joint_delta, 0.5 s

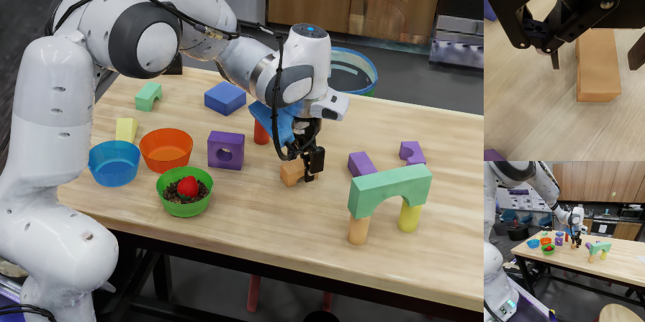R joints -4 20 -15 -116 8 137 14, 568 -191 25, 0 0 -100, -63 -78 0, 78. Camera -498 -585 983, 69 35 -64, 45 -89 0

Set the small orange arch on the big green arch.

R500501500500500500500457
